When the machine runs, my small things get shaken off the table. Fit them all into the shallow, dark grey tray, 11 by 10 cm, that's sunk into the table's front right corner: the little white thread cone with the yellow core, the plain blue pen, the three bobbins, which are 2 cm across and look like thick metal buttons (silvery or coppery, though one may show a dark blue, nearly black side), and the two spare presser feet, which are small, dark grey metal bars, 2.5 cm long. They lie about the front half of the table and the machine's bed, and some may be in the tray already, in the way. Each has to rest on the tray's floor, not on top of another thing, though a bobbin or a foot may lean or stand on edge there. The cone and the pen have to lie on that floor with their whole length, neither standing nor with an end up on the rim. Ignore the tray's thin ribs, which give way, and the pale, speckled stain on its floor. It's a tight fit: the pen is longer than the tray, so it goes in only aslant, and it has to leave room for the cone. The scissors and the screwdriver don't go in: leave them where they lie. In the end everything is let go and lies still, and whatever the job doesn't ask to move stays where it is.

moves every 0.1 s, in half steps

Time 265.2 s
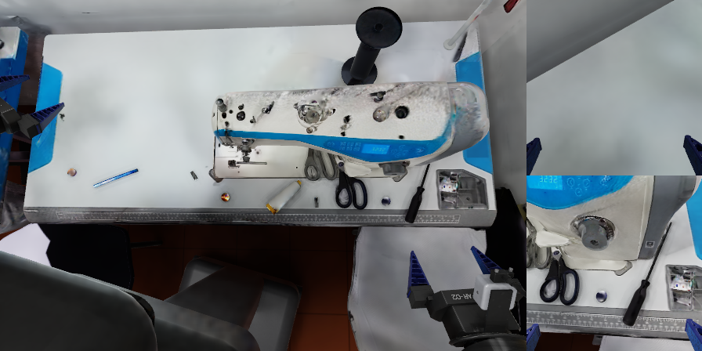C580 R568658243492558581600502509103e534601135 L374657324550557566580501440103e344629215

R499502501e500502500
R491506503498500504500e501504501
R483514505497500508500e503508503
R473522506497500511500e503514506
R464526509494500514500e504518507
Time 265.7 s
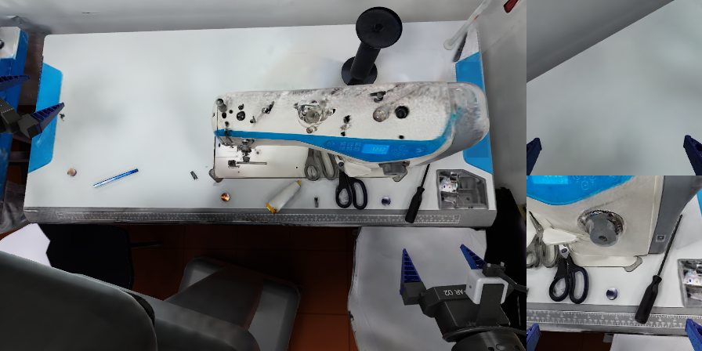C580 R564662243489560579599508508103e534603136 L374657324550557566580501440103e344629215

R457532510492500518500e507522510
R449534512491498519500e507526513
R443540512489500521500e508528514
R437540515488500522500e508530517
R432544515486500524500e508534520
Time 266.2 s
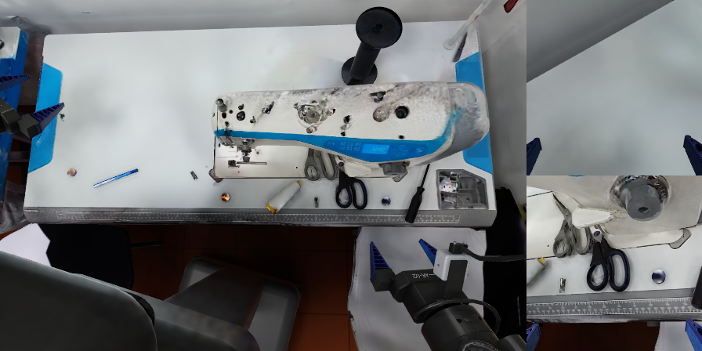C580 R550672246478565573596528505103e536610140 L374657324550557566580501440103e344629215

R427542516485500525500e508536523
R422544513482500525500e510536526
R422542513482500522500e510538529
R419540513479500522500e510538531
R420538511477500519500e511538536
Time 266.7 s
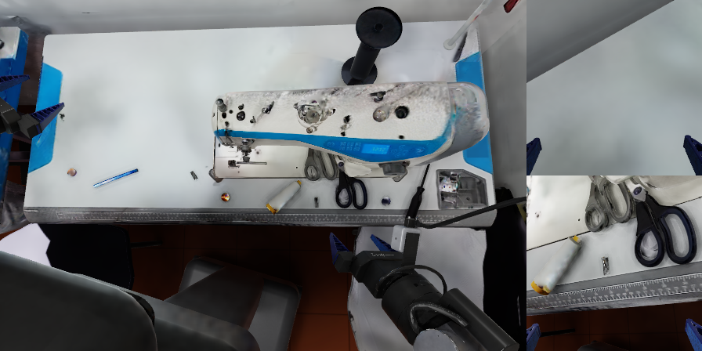C580 R533683249466571562589546496103e539618146 L374657324550557566580501440103e344629215

R423536511477500516500e510538537
R425534510477502513500e509536539
R427532510477504511500e510534540
R429528509478504509500e508534541
R436526508479504506500e508532544
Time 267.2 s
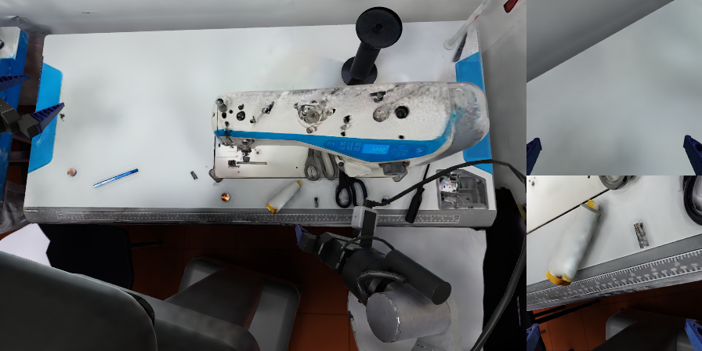C580 R515693250460579546582553481103e541627157 L374657324550557566580501440103e344629215

R442522508477506502500e508530547
R449518510480508499500e508528550
R453516511483508497500e507526548
R459514511483510494500e505524550
R464508514488512492500e505522550
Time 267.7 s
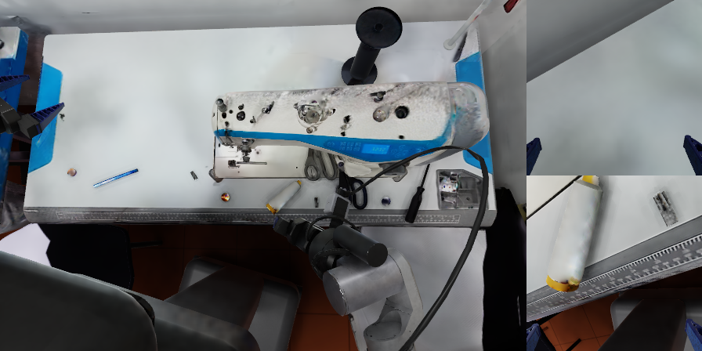C580 R502699253467588533580545461103e544635170 L374657324550557566580501440103e344629215

R470506514490512493500e505518547
R474504516492514491500e505516547
R480500519495516488500e504514548
R480496519498514489500e504512545
R484494521499514490500e503510544
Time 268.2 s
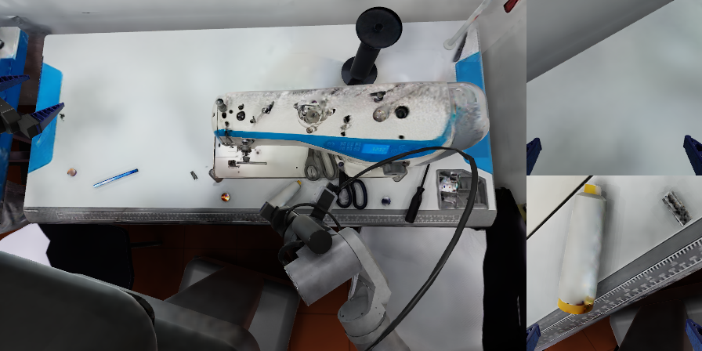C580 R498700257481593532577534445103e545638182 L374657324550557566580501440103e344629215

R488494519500514492500e503508541
R491492519503514492500e502504537
R491490519504514493500e502504534
R492488518504514493500e500504533
R495488518504512493500e500502530
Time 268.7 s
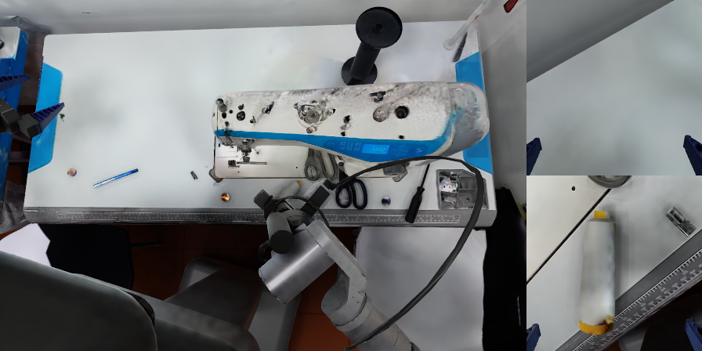C580 R497698262493593536571530436103e545639190 L374657324550557566580501440103e344629215

R494490517506510495500e501502524
R495490513507508496500e501500518
R495492510504506499500e500500514
R498494507503506497500e501500513
R500496506e500500508
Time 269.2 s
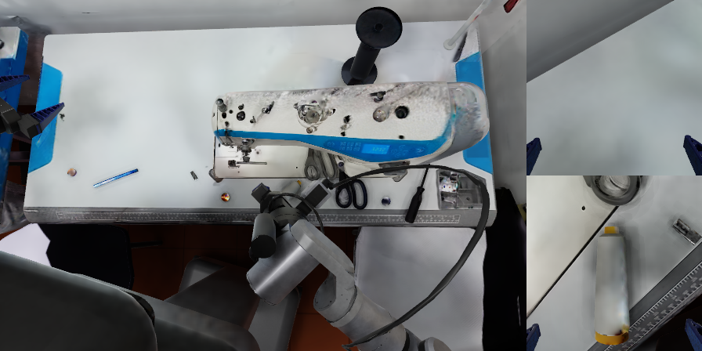C580 R497696265500591540566531431103e546640195 L374657324550557566580501440103e344629215

R496498501e500500503
hold
hold
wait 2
R499502501500500500460
R499504501500500500460
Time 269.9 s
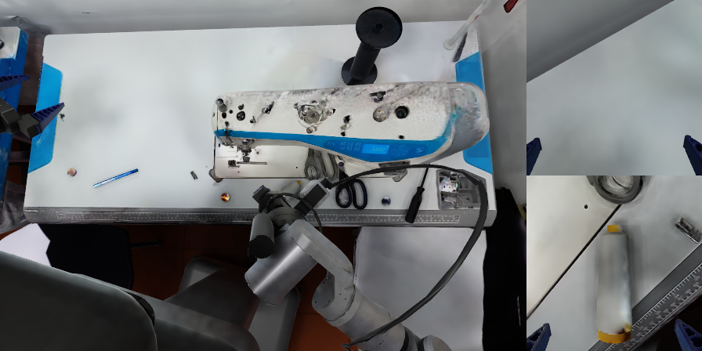C580 R496696266499591540566531432089e545640196 L374657324550557566580501440103e344629215

R501504501500500500460
R501502501500500500472
R501514504500500500485
R501526507500502500500
R501528504
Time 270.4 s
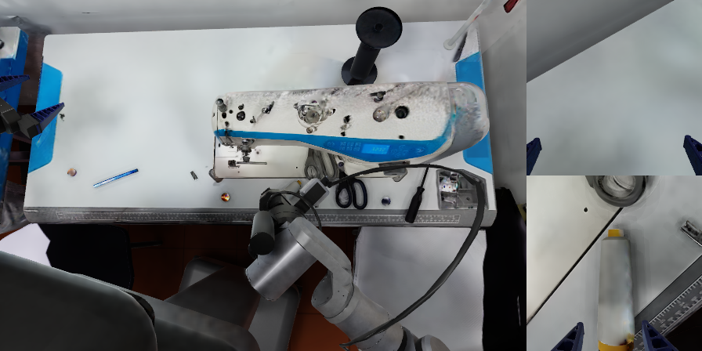C580 R496699267500591541566531431042e545640196 L374657324550557566580501440103e344629215

R500528506
R501528507
R503528509500502500500
R503520506
R500518503
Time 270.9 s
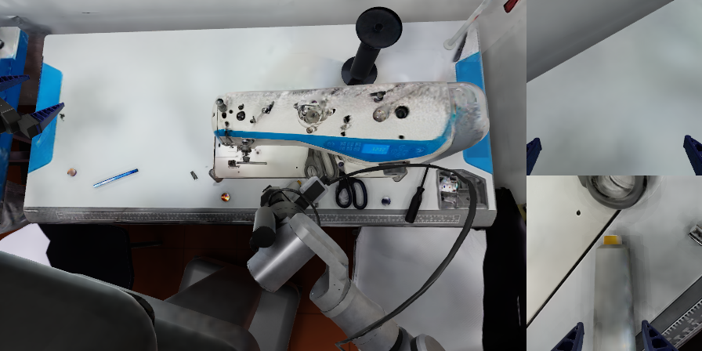C580 R496704269500591541565532431042e544641196 L374657324550557566580501440103e344629215

R500520506
R501518504
R501512504
R500508503
R501504501499500499460
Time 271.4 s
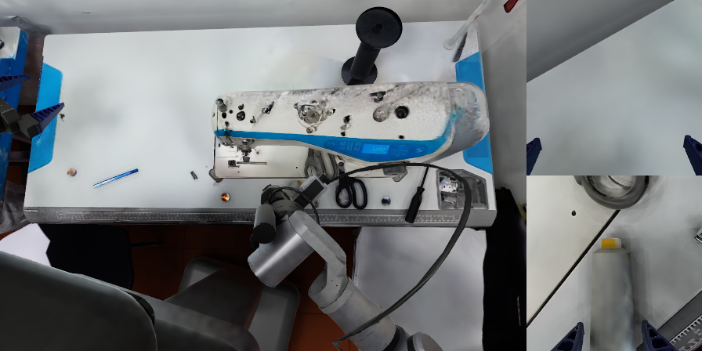C580 R496708270500591541565531430042e543642196 L374657324550557566580501440103e344629215

R501502501499500499460
R500500500500500500472
R500502500500500500472
R500502500500500500472
R501490499
R500476497
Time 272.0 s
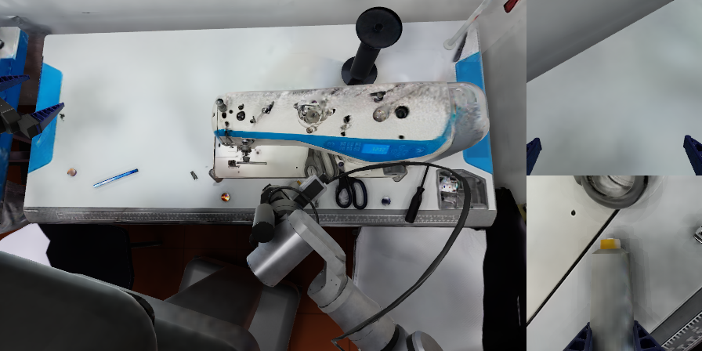C580 R496707270500592540565531430029e542642196 L374657324550557566580501440103e344629215

R500480500
R501482499
R503476492
R500472492
R499476493
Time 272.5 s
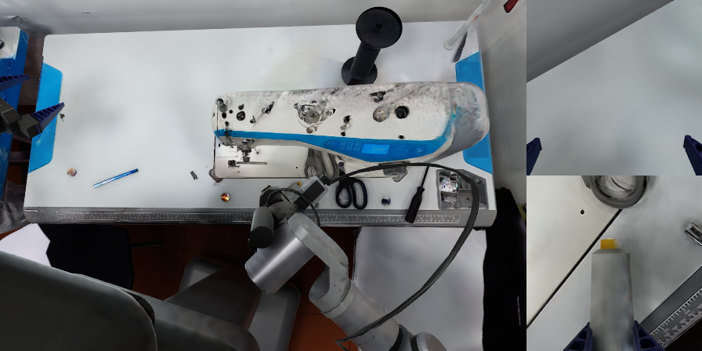C580 R496701268500591540565531430029e544641196 L374657324550557566580501440103e344629215

R500488497
R503496500
hold
hold
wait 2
R520500498499502499490e509494495
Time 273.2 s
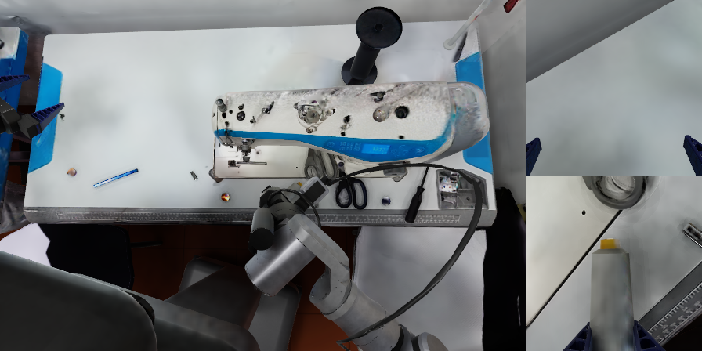C580 R497700268500591540565531430029e545639195 L374657324550557566580501440103e344629215

R571502491496512496490e528478477
R636498482493522490490e550454456
R683486474493528484490e566432444
R702464470496528481490e567414440
R694444470498526480490e561404446
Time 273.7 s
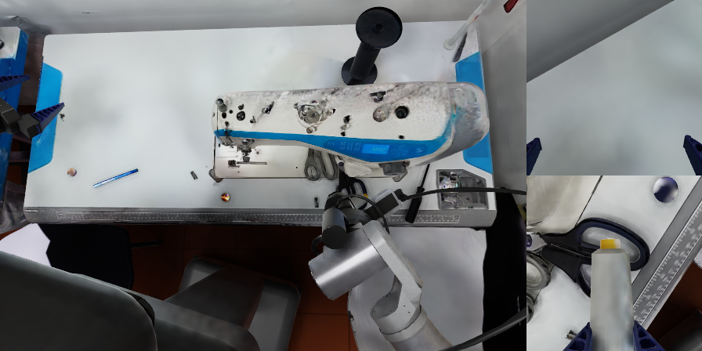C580 R537695261519592534551520417029e558625184 L374657324550557566580501440103e344629215

R665432478499520479490e550408459
R621434486501512483490e535422473
R570456493502506490490e519450482
R528482498e506480492
R504498499
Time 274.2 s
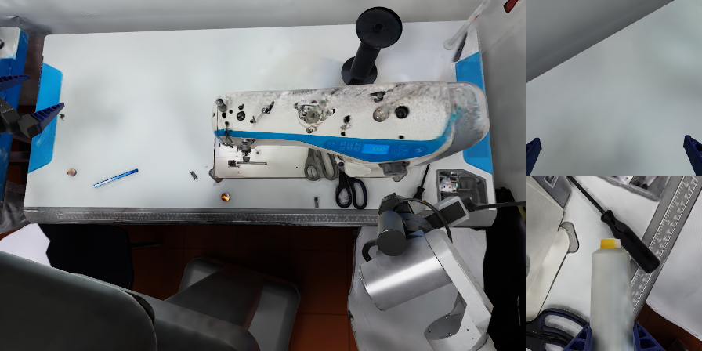C580 R559684259530590532546515413029e565611179 L374657324550557566580501440103e344629215

hold
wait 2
R506502500e500502500
R521504508500504497490e500504506
R543508514499510496490e500510514
R561510522497514497490e498516521
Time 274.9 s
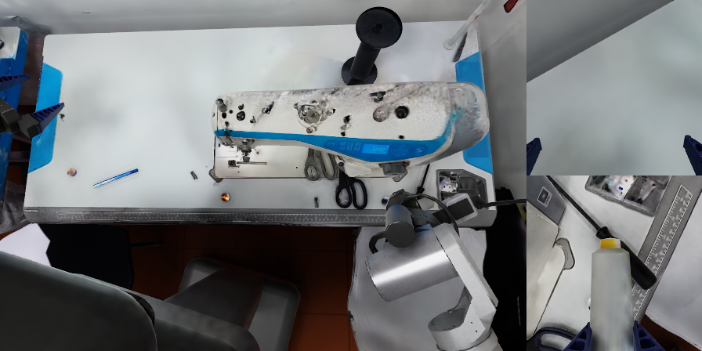C580 R563685260533589531544514411029e565611180 L374657324550557566580501440103e344629215

R577514524497518497490e498518527
R587514526497522497490e497520532
R590518523496522498490e497520538
R590520520494524500490e496520542
R586522516494526503490e495520548
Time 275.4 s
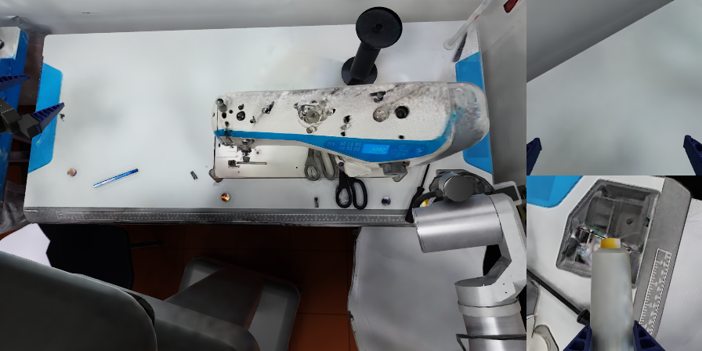C580 R587690266539590519525510404029e564617190 L374657324550557566580501440103e344629215

R576524511494526505490e494518549
R566526507493524510490e493516551
R554528502492522512490e491514552
R541528500494522511490e490510551
R527528497492520512490e490508548
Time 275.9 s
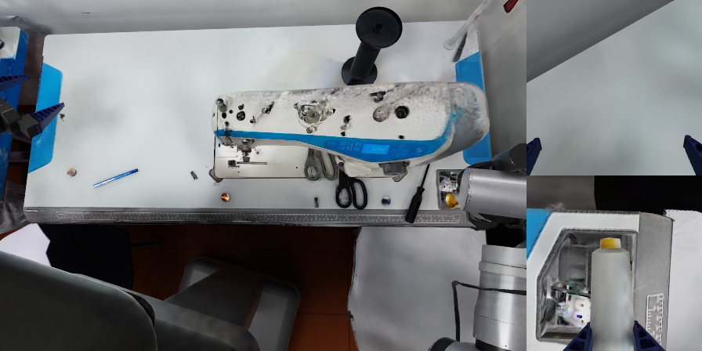C580 R602697267533594506505504400029e562620202 L374657324550557566580501440103e344629215

R514526498494516514490e491504546
R507524499495514513490e492502538
R503518497495512510490e492502532
R499514499497508508490e493500525
R497508500500504506490e497500514
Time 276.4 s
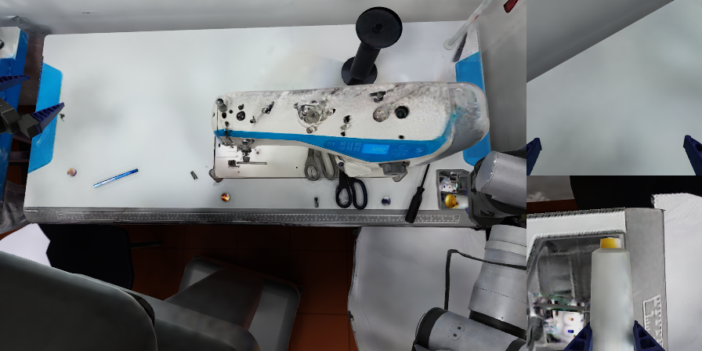C580 R603702266525597499495500400029e560621211 L374657324550557566580501440103e344629215

Re498500507
hold
hold
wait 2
R500512500
R499524499
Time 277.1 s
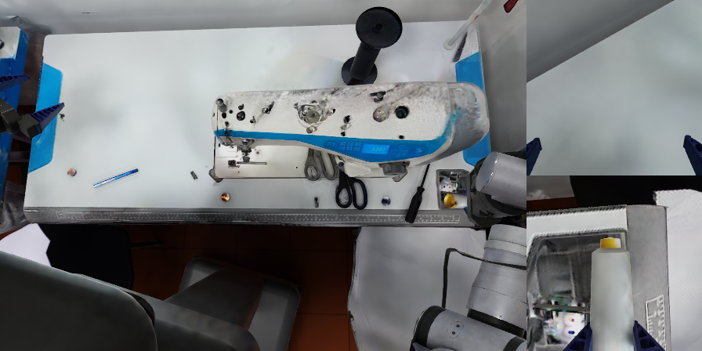C580 R603704267524597500495501400029e560622211 L374657324550557566580501440103e344629215

R499524499
R500520497
R501518499
R500516500
R500512500
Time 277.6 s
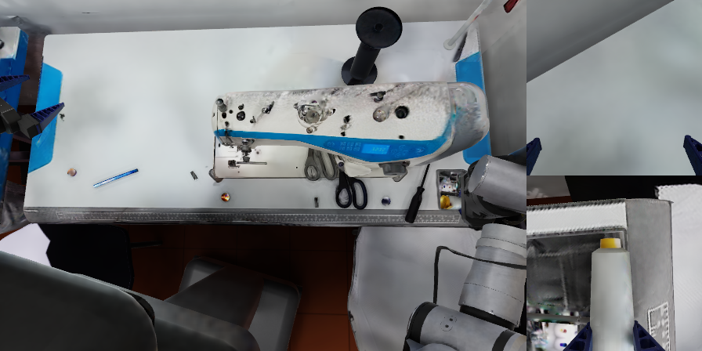C580 R603709266524597500495501400029e558623212 L374657324550557566580501440103e344629215

R499506501
R497504500
R497502500497500500514
R499500499497500500506
R499488499
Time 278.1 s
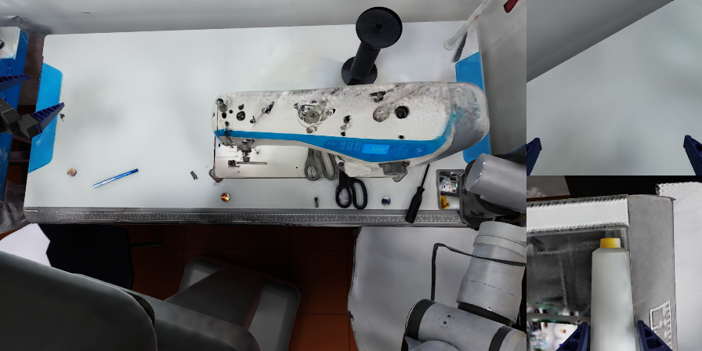C580 R602710266524597499495500400036e558623213 L374657324550557566580501440103e344629215

R499476499
R501476501
R500476500
R499472499
R500470500
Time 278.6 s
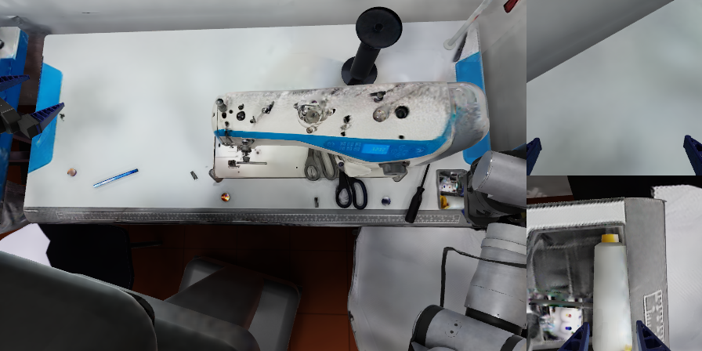C580 R602704266524597499495500400035e560622211 L374657324550557566580501440103e344629215

R497470500
R499478499
R500490500
hold
hold
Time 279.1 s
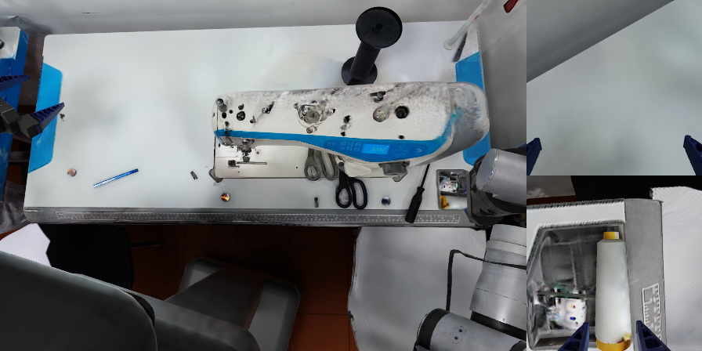C580 R601700267524597499495500400035e561621210 L374657324550557566580501440103e344629215

hold
R501500499501498499500e502500493
R499500499501490499500e502502485
R490500498503480497500e502504476
R483498499504472496500e503506462
R475498496504462496500e503506453
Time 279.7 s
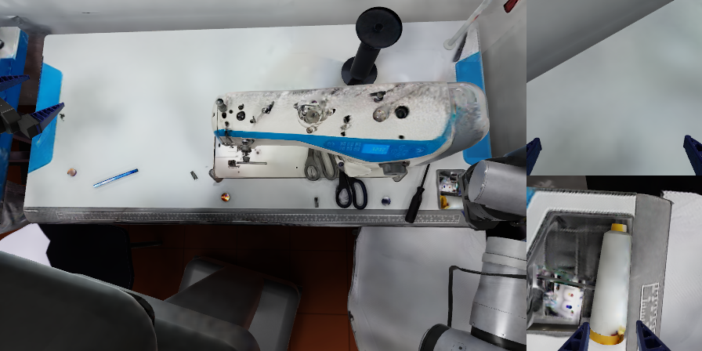C580 R598700266526597505512502401035e561622203 L374657324550557566580501440103e344629215

R463496496504454496500e503504445
R451496491504448496500e502500438
R435494489504444496500e502496432
R420490482506440497500e500492429
R404488480504438499500e498488428
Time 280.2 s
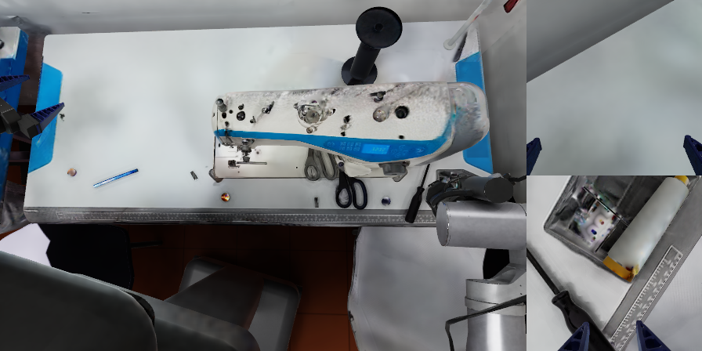C580 R582698263522595521559505420035e562621187 L374657324550557566580501440103e344629215

R395486472503438500500e497484432
R384482469504436502500e495480433
R378478463506440503500e494476438
R377476462505444506500e494476443
R384476461505450506500e493476452
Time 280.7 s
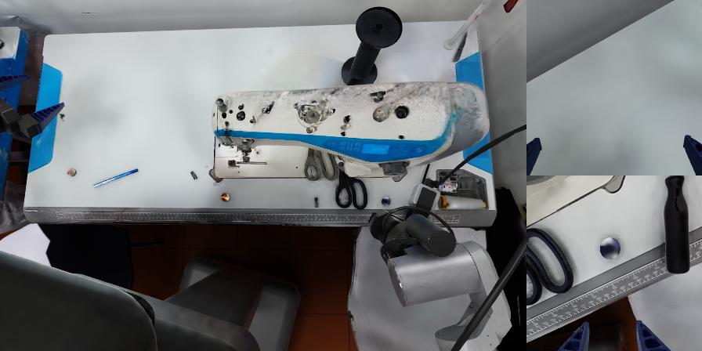C580 R552693254504594533592509463035e560616172 L374657324550557566580501440103e344629215

R395476461504456504500e496476460
R411478463503464506500e495478469
R432482474503474506500e497484476
R461488484503484503500e498490486
R483494494501494501500e499496493
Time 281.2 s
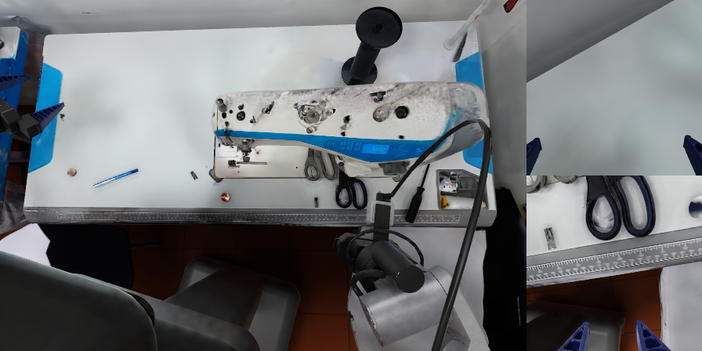C580 R535689247493594535598513486035e559612165 L374657324550557566580501440103e344629215

R496498498
hold
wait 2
R491504503501496501500e497506500
R473518512504488502500e488526505
R447536522507476502500e478554515
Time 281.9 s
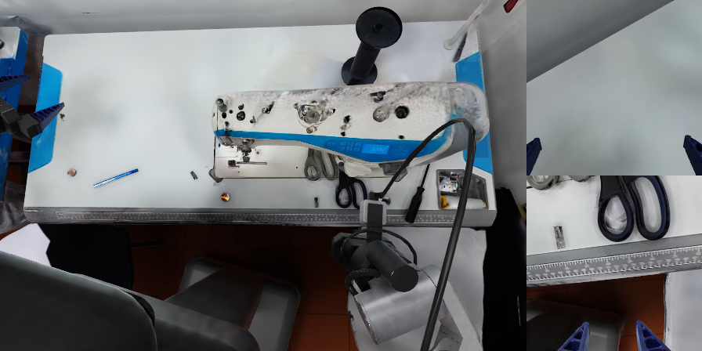C580 R531691249490593536599513494035e557616167 L374657324550557566580501440103e344629215

R414548534510464505500e467574526
R382552544511454506500e458586540
R352548550515446505500e449590553
R331536551518438502500e440586562
R319520549523434501500e435578568
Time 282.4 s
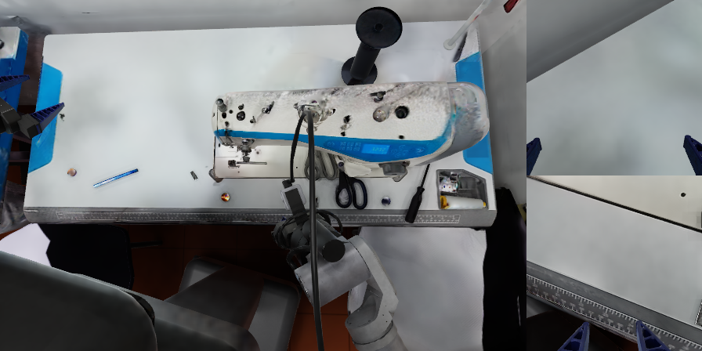C580 R496702261470587539589512543035e545637178 L374657324550557566580501440103e344629215

R323506542524436499500e438562569
R342496530523442498500e444546563
R376490520520454498500e456532549
R425492507513472499500e474516527
R472498502504490499500e490506510
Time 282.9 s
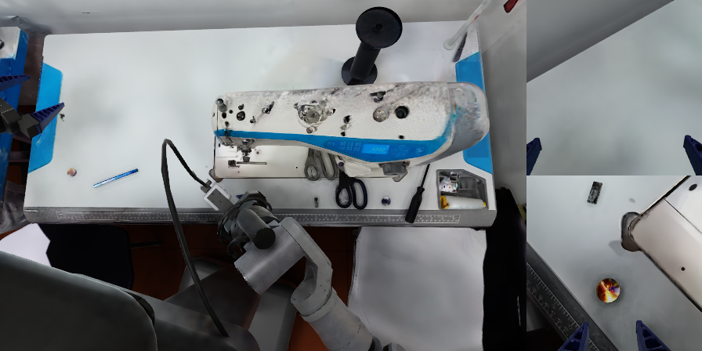C580 R465701267455581538565500576035e533647190 L374657324550557566580501440103e344629215

R496500501
R499500501
hold
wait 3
R493510504
R486520508
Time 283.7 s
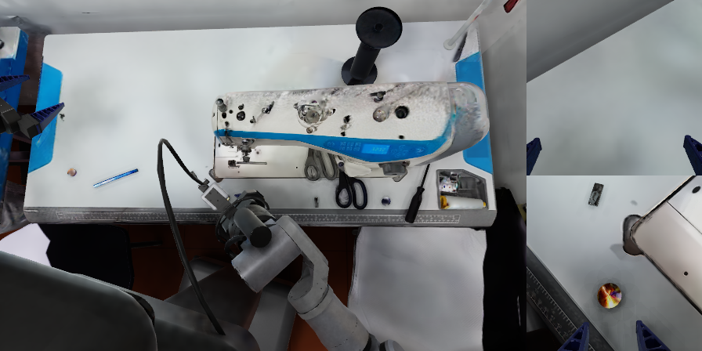C580 R464703268456581538565500576035e532648191 L374657324550557566580501440103e344629215

R487518507
R488518508
R487520509
R488518508
R490516507
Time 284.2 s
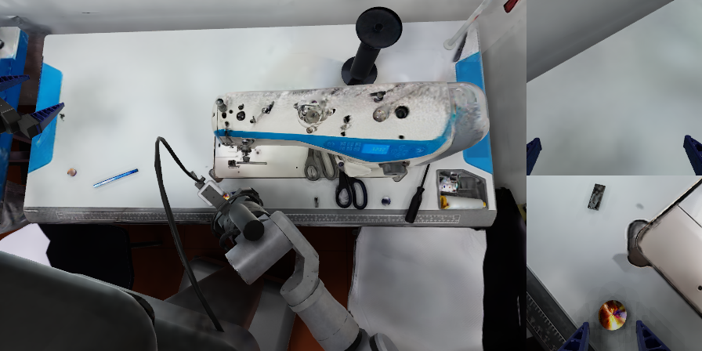C580 R461707270456581538565500576035e529649193 L374657324550557566580501440103e344629215

R491514508
R494510505
R497506503
R499502501501500501465
R499500501501500501465
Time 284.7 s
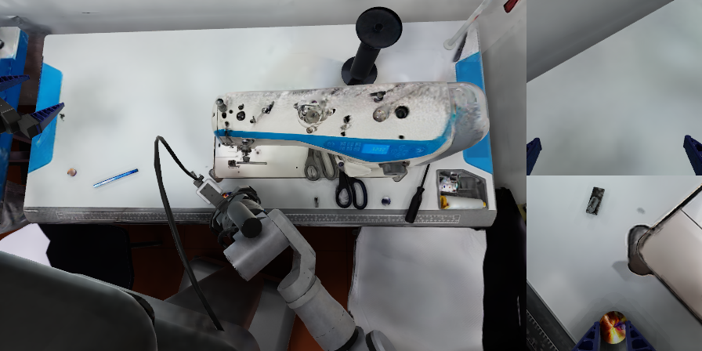C580 R459709271455581538565500576019e528649194 L374657324550557566580501440103e344629215

R501502499500500500481
R501502499500500500482
R501502499500500500482
hold
R503490497
R504478496
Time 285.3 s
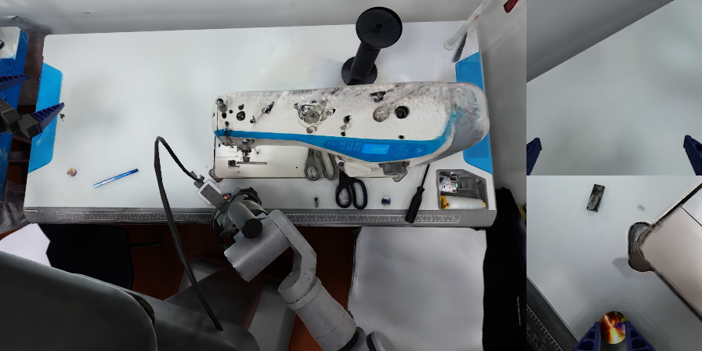C580 R460708271455581538565500576019e528649193 L374657324550557566580501440103e344629215

R500478500
R503480497
R509476495
R507472493
R506474495
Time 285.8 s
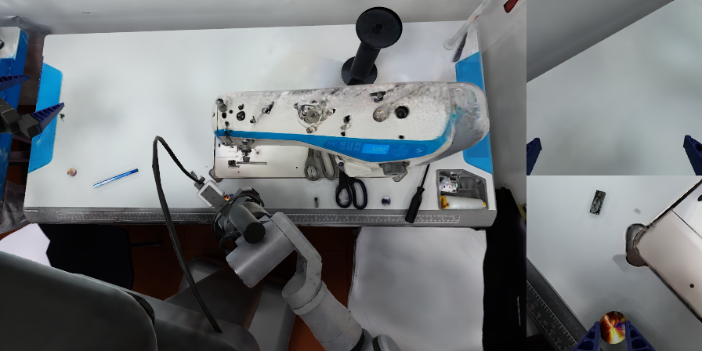C580 R462703269455581538565500576019e530649193 L374657324550557566580501440103e344629215

R503484497
R500494500
hold
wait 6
R504498502500504503490e502500496
R518498505497514511490e504496477
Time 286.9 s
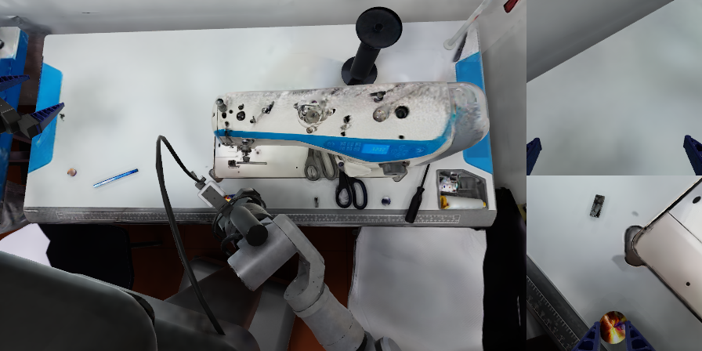C580 R462701269454580539567502574019e531648190 L374657324550557566580501440103e344629215

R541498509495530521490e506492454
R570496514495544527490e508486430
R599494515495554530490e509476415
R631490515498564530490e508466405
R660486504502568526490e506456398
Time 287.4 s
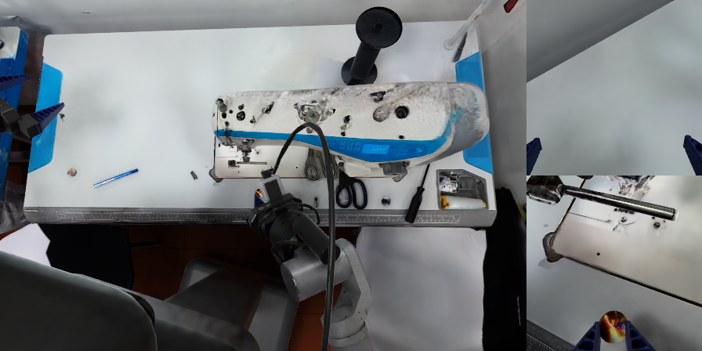C580 R486698273457569559590526536019e533642171 L374657324550557566580501440103e344629215

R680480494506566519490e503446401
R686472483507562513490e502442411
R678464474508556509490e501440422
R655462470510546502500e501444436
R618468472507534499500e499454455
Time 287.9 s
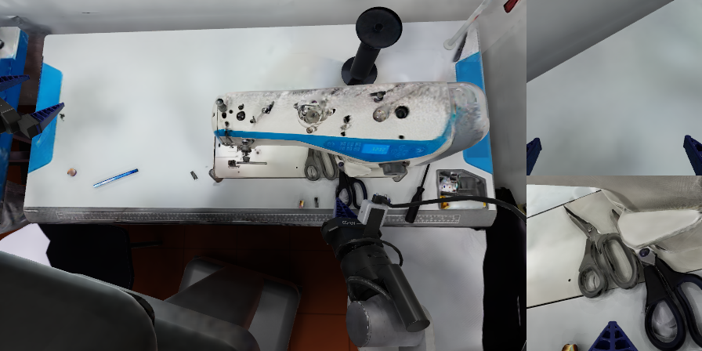C580 R527691269483560578594534494000e533629151 L374657324550557566580501440103e344629215

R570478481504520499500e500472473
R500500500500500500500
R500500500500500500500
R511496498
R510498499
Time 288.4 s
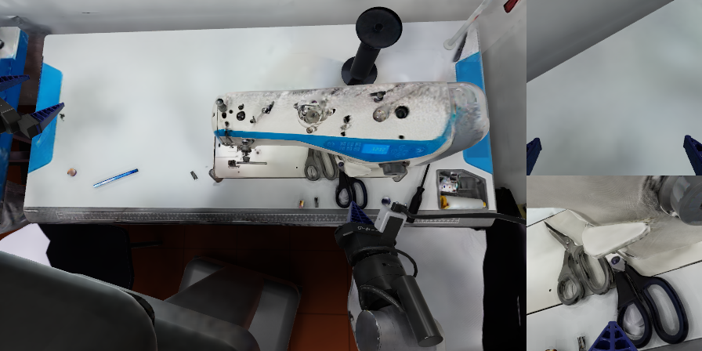C580 R535688266490559580593534487000e534626149 L374657324550557566580501440103e344629215

hold
hold
R483506505499488496500e511502509
R439520513493460484500e538508535
R400538513487428471500e570510566
R395546499484408460500e585504588
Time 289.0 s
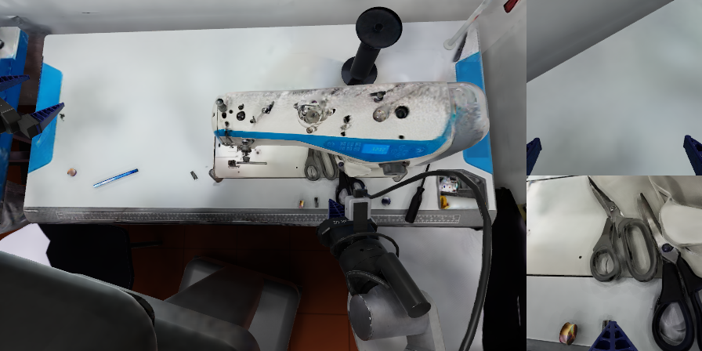C580 R520694268471567568596519522000e543626157 L374657324550557566580501440103e344629215

R424548480483408456500e582492593
R464544470486422458500e567484580
R491528478493450471500e541486552
R500512492496482487500e515494522
hold
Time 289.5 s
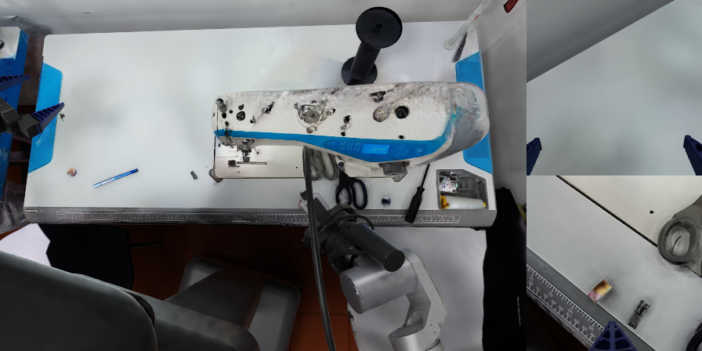C580 R513701263463581546577500563000e555624171 L374657324550557566580501440103e344629215

hold
hold
hold
R496500498500510500514
R493498498499522501506
R486498497499528501500
